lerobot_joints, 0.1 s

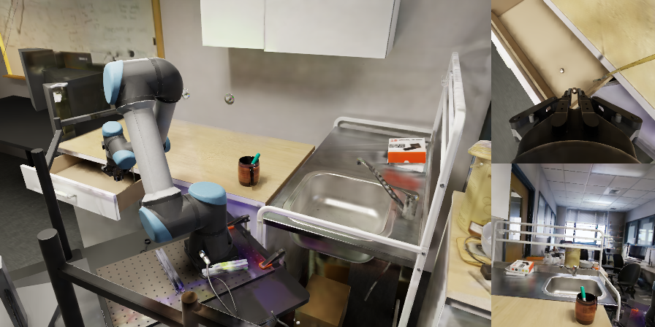R joints -86 -63 118 -167 -94 10, 597 160 4, 39 -4 -92, -11 -99 -1, 13. Camera -890 395 748, 77 -46 -44, -51 -86 0
{"j1.pos": -86.1, "j2.pos": -63.4, "j3.pos": 117.9, "j4.pos": -167.3, "j5.pos": -93.6, "j6.pos": 9.8, "grip.pos": 15}

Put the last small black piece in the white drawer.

{"j1.pos": -85.0, "j2.pos": -49.4, "j3.pos": 106.9, "j4.pos": -165.5, "j5.pos": -94.3, "j6.pos": 13.3, "grip.pos": 1}
